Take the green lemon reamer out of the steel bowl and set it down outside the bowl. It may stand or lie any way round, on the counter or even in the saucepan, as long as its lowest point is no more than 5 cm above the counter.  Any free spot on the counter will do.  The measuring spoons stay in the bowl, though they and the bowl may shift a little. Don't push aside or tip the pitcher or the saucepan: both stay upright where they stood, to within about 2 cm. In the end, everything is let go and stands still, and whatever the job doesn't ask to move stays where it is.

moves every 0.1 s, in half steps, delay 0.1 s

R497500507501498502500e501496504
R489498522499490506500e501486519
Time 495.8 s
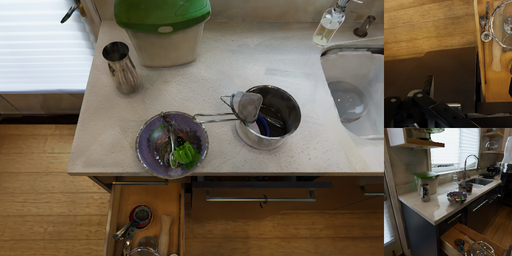C562 R494632230522597505404520519087e489553107

R477496550501480512500e501470543
R462492582501468519500e503452574
R455490614501458526500e504436607
R454490644501452529500e505426637
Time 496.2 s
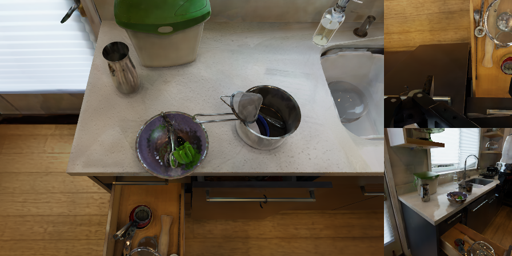C562 R491632236517598509402516509087e489550111

R462496670503448529500e508422665
R473504689508446529500e509428688
R488516703511448526500e511438702
R503526707513450522500e515454707
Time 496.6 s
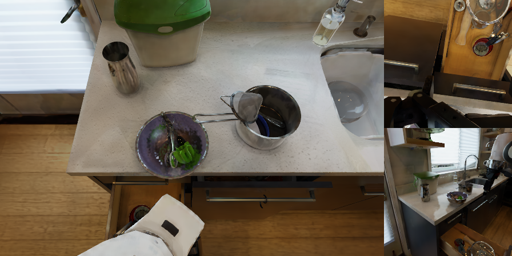C562 R485631258500599517401503484087e491542129

R518536704516454516500e516472706
R531544695518460512500e518488694
R540550677517466507500e518502677
R543548653517472503500e517510651
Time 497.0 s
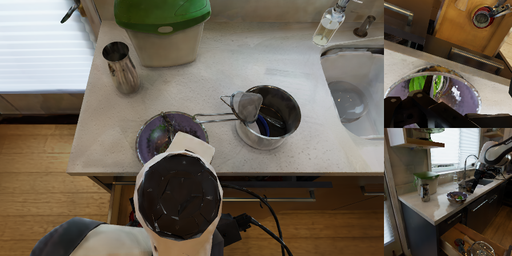C562 R487636284488596524407497463087e493537155

R540540624516478501500e516514621
R527524588513484501500e511514582
R516508555508490502500e507510549
R507496531506494501500
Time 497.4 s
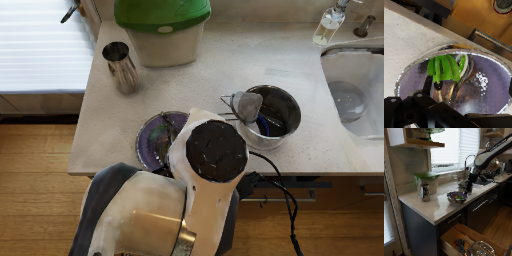C562 R493644300485595528411499453087e495538172

R504490519504496502500
R502488513
R502490510
R502492510
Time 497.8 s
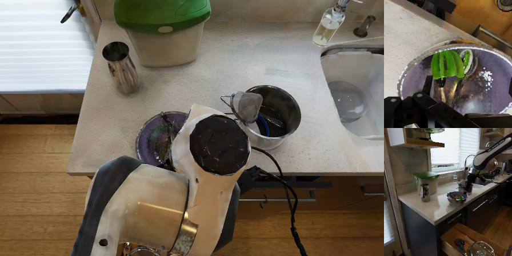C562 R493644302484594529412500452087e495539174

R503494508
R503496505
hold
hold
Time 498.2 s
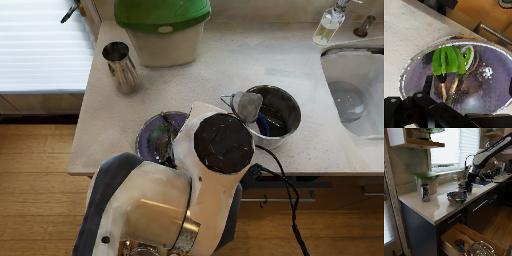C562 R493643303483594530412500452087e495539174

hold
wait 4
R500520522
R504540544
R505552560
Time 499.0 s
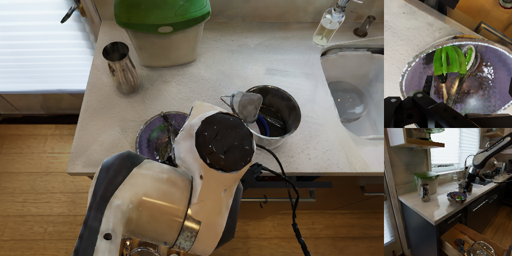C562 R493643304483594530413500451087e495539176

R502564559
R499564552
R494558541
R491546533
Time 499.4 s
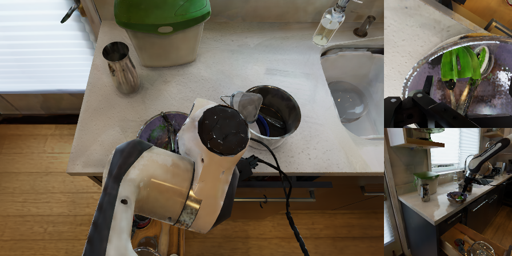C562 R494652310483594528413499452087e496542185

R489534527
R489526522
R488520518
R489514515
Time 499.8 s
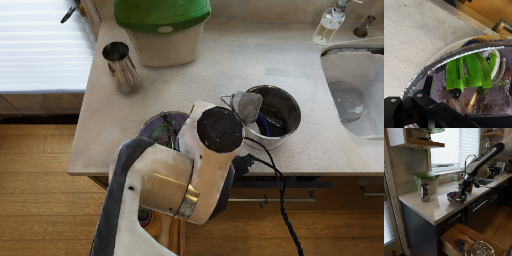C562 R494658313483594528413498452087e496544191

R489512512
R489514512
R489516512
R489514512
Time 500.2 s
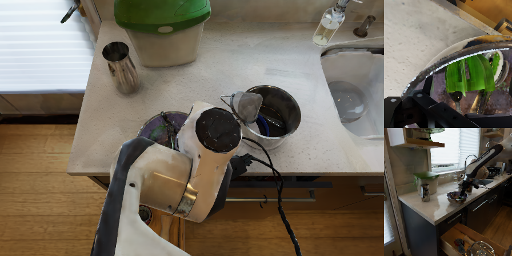C562 R493660314483594528413498452087e497545192

R491510511
R491504508
R493502507
R492504506
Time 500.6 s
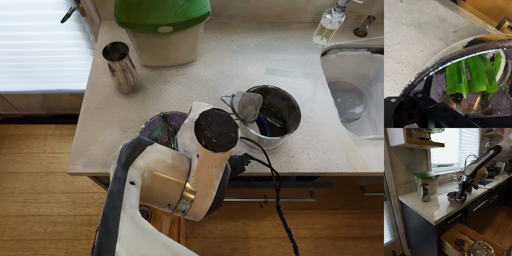C562 R493661315483594528413499452087e496546193

R493502505
R494502502
hold
hold
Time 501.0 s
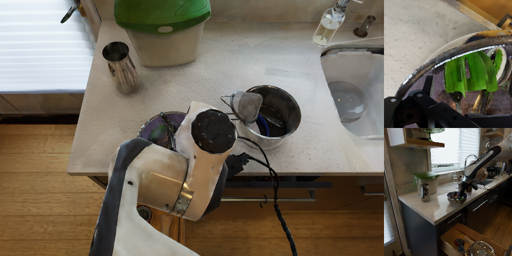C562 R492662316483594529413499451087e496546194

hold
hold
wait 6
R501498497500502500460
R501498497500502500460
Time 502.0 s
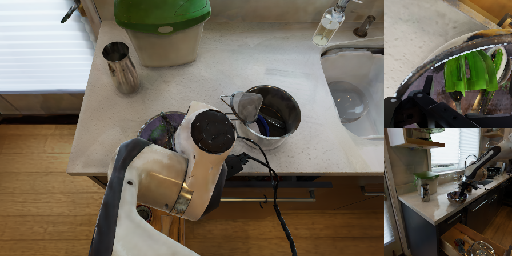C562 R492662316483594530413500451086e496546194

R501498497500502500460
R499500496499502498460
R500504493497502499460
R500506493497502499460
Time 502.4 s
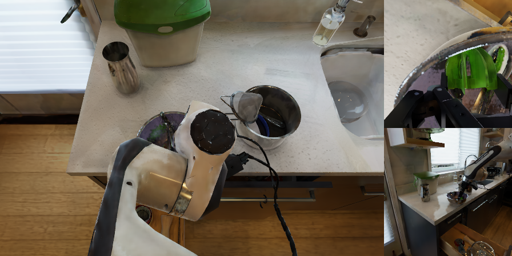C562 R492661317483594531412500452057e496546194

R501504494497502499460
R501504494497500499460
R503504493
R503504493
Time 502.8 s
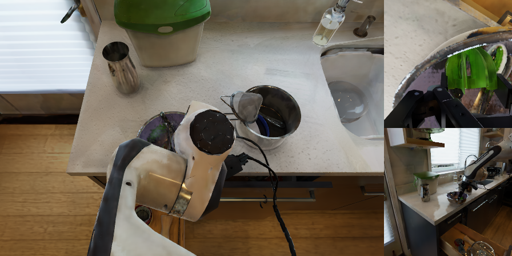C562 R492661316483594531412500452057e496546194

R503504493
R501504494
R502484496
R502462496
R503424498
R503386505
R501356512
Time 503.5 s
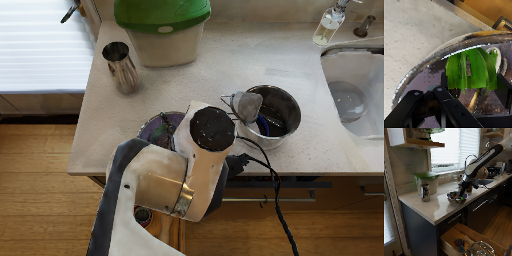C562 R492658314484595528412499452057e496544191

R499342516
R497380517
R498424518
R500462517
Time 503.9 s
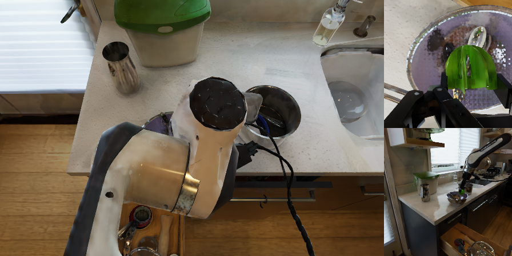C562 R492640313483595528412499452057e496541183

R500482522
R500486522
R500486524
R499486523
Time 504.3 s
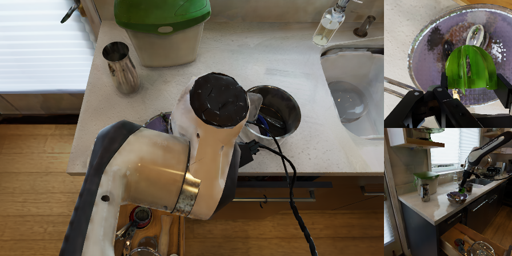C562 R492639313483594528412499452057e496541182

R499490520
R499494516
R498500508
hold
